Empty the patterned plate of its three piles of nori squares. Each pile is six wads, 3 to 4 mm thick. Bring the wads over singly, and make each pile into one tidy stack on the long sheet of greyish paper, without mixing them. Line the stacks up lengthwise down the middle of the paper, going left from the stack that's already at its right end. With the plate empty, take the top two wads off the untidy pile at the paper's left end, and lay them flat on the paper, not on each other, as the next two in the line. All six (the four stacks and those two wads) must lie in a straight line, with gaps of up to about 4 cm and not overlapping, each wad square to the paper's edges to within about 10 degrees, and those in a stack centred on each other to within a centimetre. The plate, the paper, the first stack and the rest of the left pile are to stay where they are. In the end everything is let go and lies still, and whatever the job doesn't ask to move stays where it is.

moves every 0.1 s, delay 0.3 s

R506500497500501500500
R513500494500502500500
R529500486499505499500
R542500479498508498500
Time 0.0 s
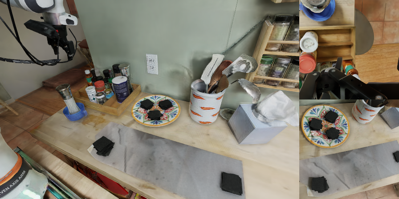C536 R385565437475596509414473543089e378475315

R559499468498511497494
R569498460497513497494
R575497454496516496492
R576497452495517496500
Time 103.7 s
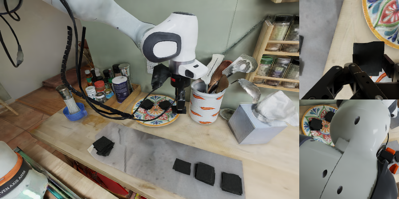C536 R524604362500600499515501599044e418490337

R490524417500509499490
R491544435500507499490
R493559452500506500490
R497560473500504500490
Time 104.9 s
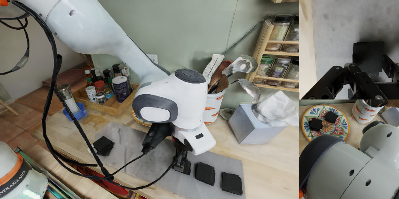C536 R519631322499600499538502593044e426493332

R507502501
R507502501
R506502500
R504502500501499500533
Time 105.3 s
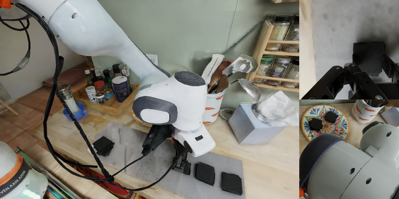C536 R519631322499600499537501593044e427494332

R502502500500500500533
R501501500500500500531
R500501501500500500522
R500500501500500500514
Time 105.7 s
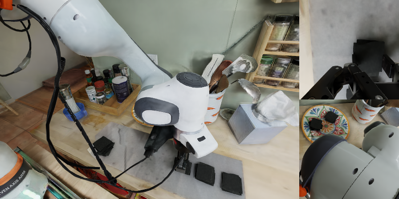C536 R521632322500600500536500593054e428494331

R499500500500500500505
hold
hold
hold
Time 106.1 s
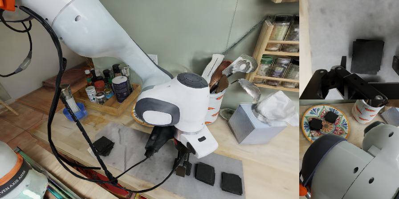C536 R521632322500600500536500593076e428494331

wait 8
R499492500
R499485501
R498473516500498499500
R496462530500495499500
R491461556499490500500
R485465574499488500500
R482474585499484500500
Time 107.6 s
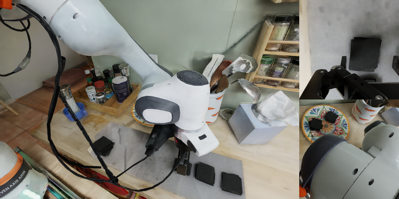C536 R522628325502600501533499594076e426493332

R482483589498481500500
R483489589498479500500
R486493587497478499500
R489496586497478499500
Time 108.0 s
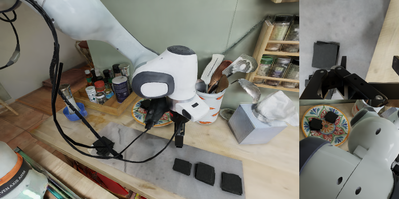C536 R520620350504600502516497599076e420490335

R491499586497478499500
R494505585496479499500
R495509585496480499500
R498516576496484499500
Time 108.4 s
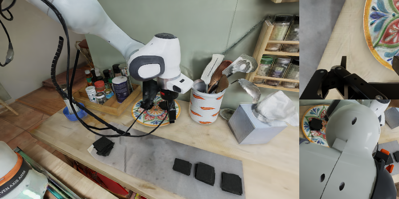C536 R515618379506600504493496600076e417491341

R499521567496487500500
R503524543496492500500
R505525524496495500500
R506520510496498500500
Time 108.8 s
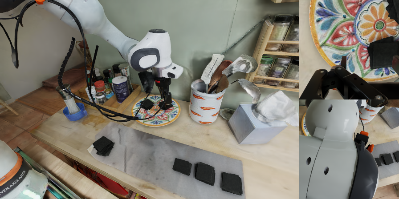C536 R512621404507600506476496597076e418496349

R506513504497499500500
R505507503
R504504503
R504503503
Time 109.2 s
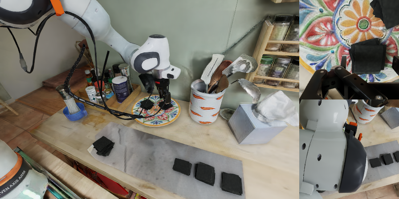C536 R512628409506600504473498596076e421501354

R503503502
R503503502
R503503503
R504503503
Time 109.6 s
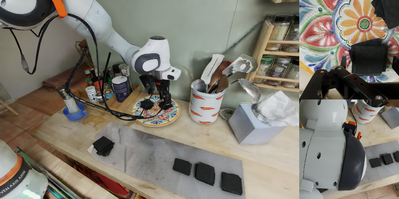C536 R513629409506600503473498596076e421503355

R504503503
R504502503
R503502503
R503502503
R503502502
R502501501
hold
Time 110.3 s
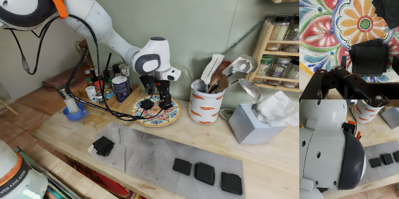C536 R513629410506600503472499596076e422503355

hold
hold
hold
hold
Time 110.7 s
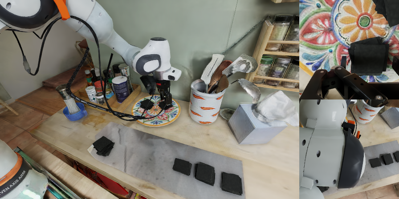C536 R514630410507600503471499596076e422504355

hold
hold
hold
hold
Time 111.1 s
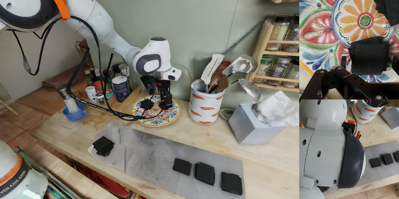C536 R514630410507600503472499596076e422504355

hold
R498499500499500501460
R498499500499500500460
R499499500500500500461
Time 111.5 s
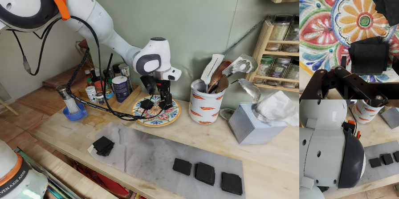C536 R514630410507600502472500596075e422504355

R499499500500500500470
R499499500500500500479
R499501499500500500488
R499498499500500500489
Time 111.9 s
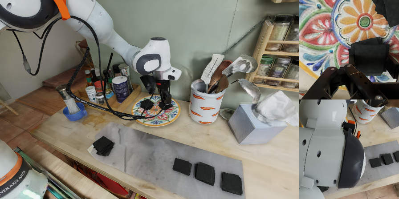C536 R514629410507600502472500596046e422504355

R499496499500500500489
R499489499
R499482499500501500490
R501470494500505501490
R503460488500509502490
R512456466499514503490
R520456447499517503490
